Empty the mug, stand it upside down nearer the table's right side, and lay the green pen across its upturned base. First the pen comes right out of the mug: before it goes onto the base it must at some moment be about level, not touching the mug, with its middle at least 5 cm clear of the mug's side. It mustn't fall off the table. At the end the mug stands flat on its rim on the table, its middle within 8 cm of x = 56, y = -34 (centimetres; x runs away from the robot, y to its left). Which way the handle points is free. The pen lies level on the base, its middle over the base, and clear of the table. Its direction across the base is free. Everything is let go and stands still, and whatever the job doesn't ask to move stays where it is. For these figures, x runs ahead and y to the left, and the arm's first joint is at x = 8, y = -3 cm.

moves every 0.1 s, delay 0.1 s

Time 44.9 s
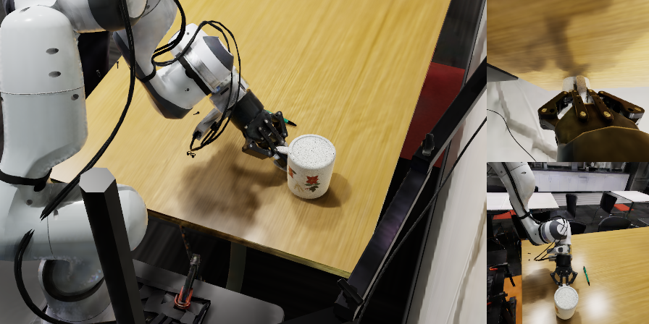C547 R527768497562566459555501584018e443635458

hold
R500501501501500500522
R500501501501500500522
R500501501501500500522
R500502500501500500514
R500504499
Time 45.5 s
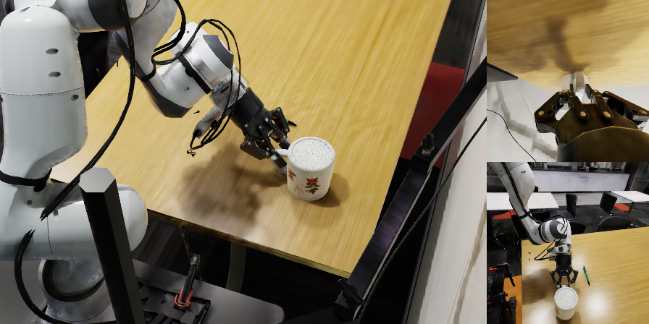C547 R527767498562567459555500584040e443635457

R499505499
R499505499
R499504501
R500504502
R500503502
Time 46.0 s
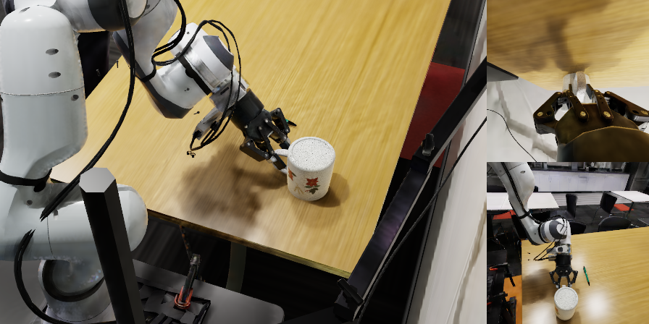C547 R527768497562567459555501584040e443635457

R500503502
R500503502
R500503502
R500503501
R500502501
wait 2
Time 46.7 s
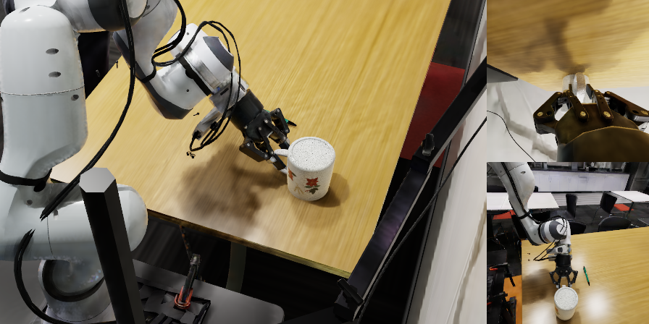C547 R527768497562567459555500584040e443635457

hold
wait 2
R490492508
R479485516
R469478522
R472478516
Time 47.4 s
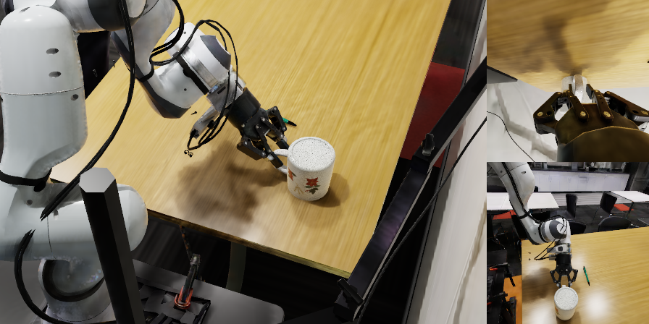C547 R523767501563567461553499585040e442635457

R478480521503502507500
R486484526507503514500
R495486533510502520500
R500488539512501524500
R503490542514500525500
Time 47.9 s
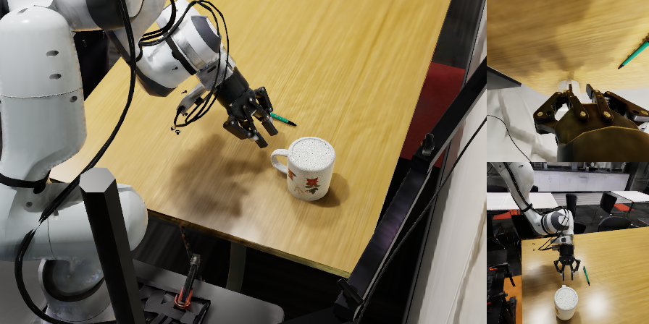C547 R518764513553578467555498583040e443633455

R503492543514499525500
R501495545514498525500
R500496546514498525500
R499497533509498518500
R501500532508498516500
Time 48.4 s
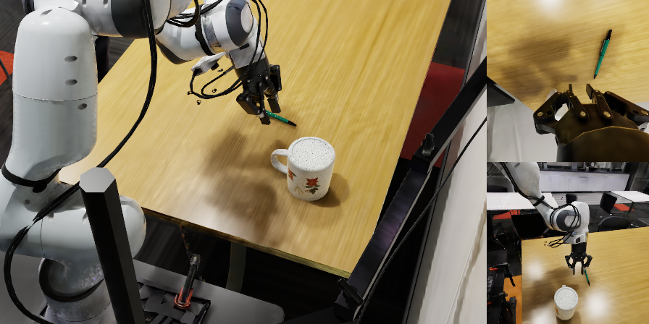C547 R519761529526595484557499582040e453633453

R500504531508498515500
R499506532508498515500
R500506525506498512500
R501506522505497510500
R500506519505497510500
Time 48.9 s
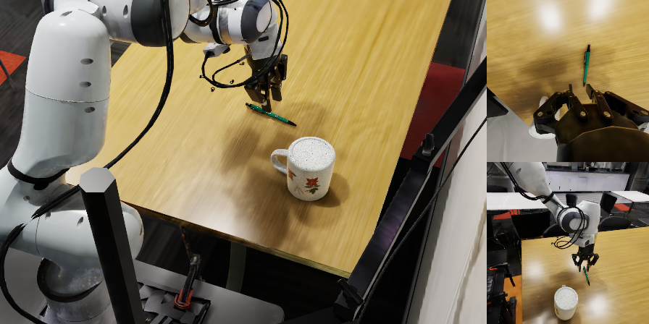C547 R520762536514599492557499582040e459635453

R499506518505498509500
R500506517504498509500
R500505516504498508500
R499505515504498508500
R499505515504498508500
